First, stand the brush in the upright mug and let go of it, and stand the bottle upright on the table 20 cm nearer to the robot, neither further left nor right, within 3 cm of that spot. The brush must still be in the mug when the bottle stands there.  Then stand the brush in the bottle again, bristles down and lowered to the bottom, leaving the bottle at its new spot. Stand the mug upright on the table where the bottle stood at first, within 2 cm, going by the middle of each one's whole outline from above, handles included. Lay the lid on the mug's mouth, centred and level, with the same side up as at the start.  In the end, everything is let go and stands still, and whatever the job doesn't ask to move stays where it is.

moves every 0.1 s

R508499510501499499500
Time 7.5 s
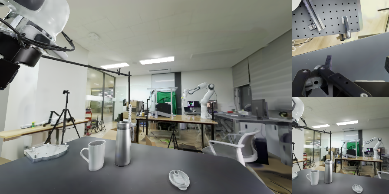C495 R402499307469594488418480553085e404403201

R516497521502498498500
R524495532503497497495
R532494539503496496495
R535495543502496496500
R536495544502496496500
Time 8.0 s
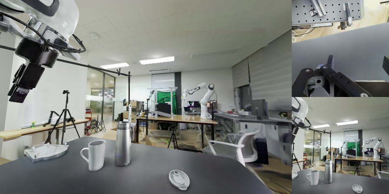C495 R409497317473596492416480551080e405400209

R536496545502495496500
R536496545502495495500
R537495545502495495495
R537495545502495495495
R537494544502495495500
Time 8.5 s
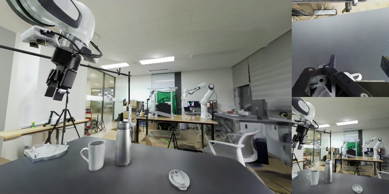C495 R420495332478597494413483547074e409395224

R537495544502495495500
R536495545502495495500
R536495545502495495500
R536495545502495495495
R537495545502495495495
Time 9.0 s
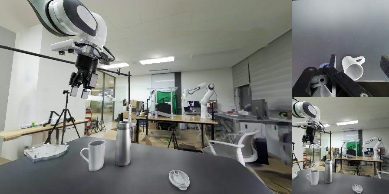C495 R431493347484599497411487543071e413393237

R537495545502495495500
R538495545502495495500
R537495545503495495500
R537495545503495495500
R537495545502495494494
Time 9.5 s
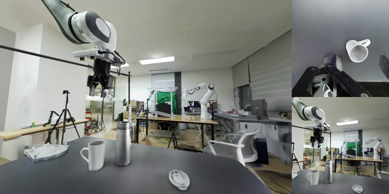C495 R442491361489599500409490539068e418394250

R537495545502495494494
R537495545502495494500
R537495546502495494500
R538495546502495494500
R538495546502495494500
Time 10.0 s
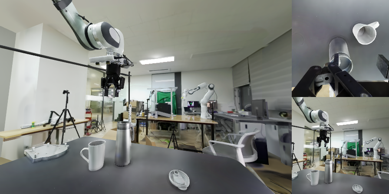C495 R454489376495600502407495536063e423397262

R538495545502495494495
R538495545502495494495
R536495543502495494500
R528496533501496496500
R525497528500496496500
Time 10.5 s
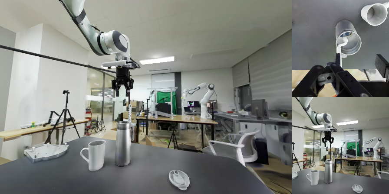C495 R464487391500600506405498532058e428402273

R523497524500496496500
R521496521499496496500
R519496518499497497500
R517496514499497497500
R516497511499497497500
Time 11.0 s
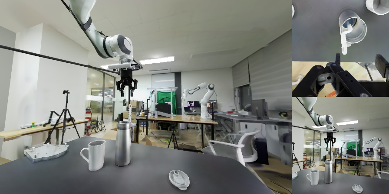C495 R469487398503600508405500531058e430405279

R514497509498497497500
R513497507498497498500
R512498506498497498500
R511498505498498498500
R511498504498498498500
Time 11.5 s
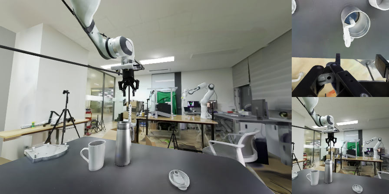C495 R472486401504600509404501530058e431407282

R509498502498498498500
R508498501498498498500
R507499499498498498500
R506499498498498499500
R505499497498498499500
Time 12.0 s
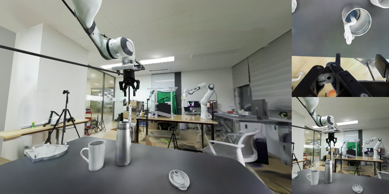C495 R473486402505600509404502529058e432408283

R505499497498498499500
R505499497
R504499498
R502500499
hold
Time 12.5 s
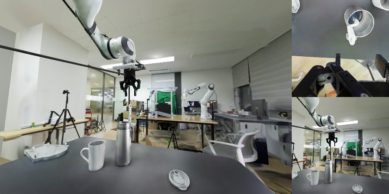C495 R474486402505600507404503528058e432408283

hold
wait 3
R499512495497506501491
R499525491493511501491
R500538490492513501491
R500544492493513501500
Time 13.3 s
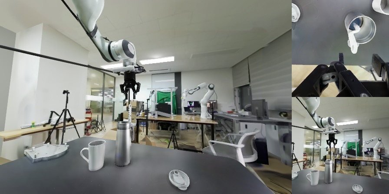C495 R474492399504600501406503534047e433410285

R499535496496510500500
R499530498498507500500
R499524499500505499500
R499522500501504499500
R499521500502503498500
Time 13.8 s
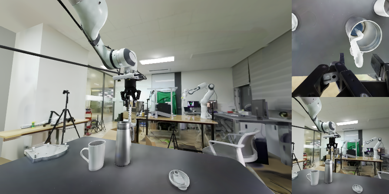C495 R475503398503600496407504538046e434413289

R499519500502503498500
R499516500502503498500
R498514499502503498500
R498513499502503498500
R498511499502503499500
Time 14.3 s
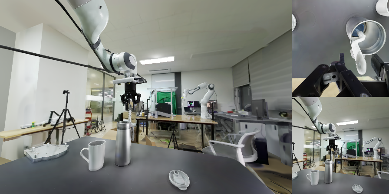C495 R475508398503600496407504537046e435414290

R499510499502503499500
R499510499502503499500
R499508499502503499500
R498507500502503499500
R498505500502503499500
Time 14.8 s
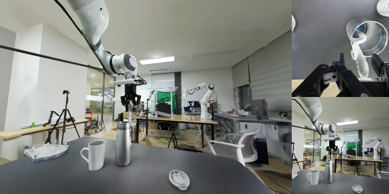C495 R475510398503600496407504538046e435415290

R498504500503503499500
R498503500503503498460
R498503500502503499460
R497502498501503499460
R497499497501502499466
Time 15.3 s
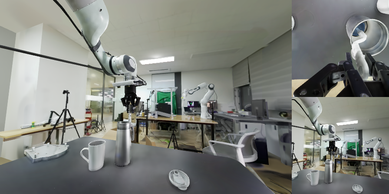C495 R475511399504600497408504540021e435414290

R498498497501501499475
R499497497501500500484
R500497497500500500487
R500497498500500500487
R500498499500500500487
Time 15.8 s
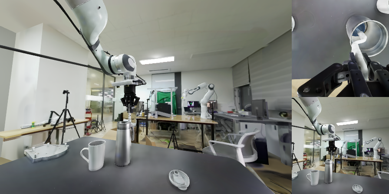C495 R474511398504600498409505540013e434413289

hold
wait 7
R496486500501500499490
R492472498503500499490
R491449498503500498490
R490431495503500498490
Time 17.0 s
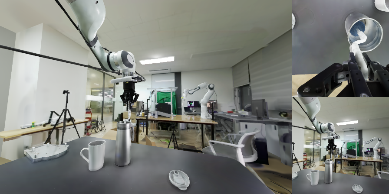C495 R473503399505600501409504540013e433411287

R492419492
R495414493
R498416496
R499422499
R500431502
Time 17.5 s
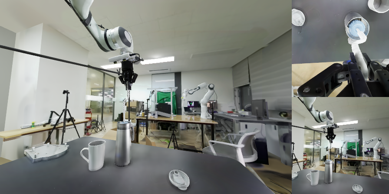C495 R471473396507600503409505541013e430406280

R500437503
R499441505498497501490
R498443506498495501490
R493456509498486501490
R488469511498478501490
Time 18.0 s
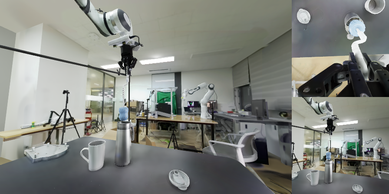C495 R470450395507600503407505537013e430406281

R484484511497472501490
R482493510497470501490
R482498508497469500490
R482500506498468500490
R482500503498468500490
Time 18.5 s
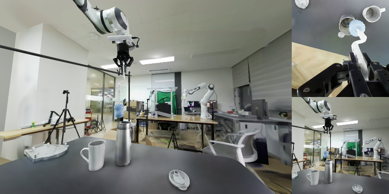C495 R463447397505600504400505503013e429407283

R481500502498468500490
R480500500498468500490
R479500498498468500490
R479501496499468500490
R479501494499468500490
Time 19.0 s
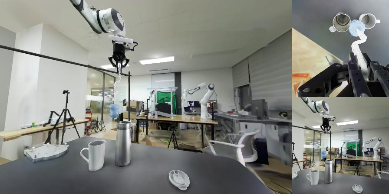C495 R455447398504600504406505467013e428407283

R478501493499468500490
R478501494500468500490
R478502494500468500490
R478503494501468501490
R479504494501468501490
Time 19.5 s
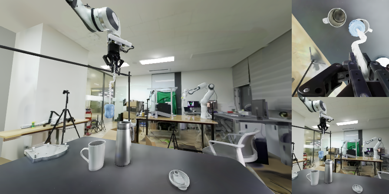C495 R446448397503600504424505435013e426405279

R479505494501468501490
R479506493501468502490
R478507493501469502490
R478509493501469503490
R478511493501469503490
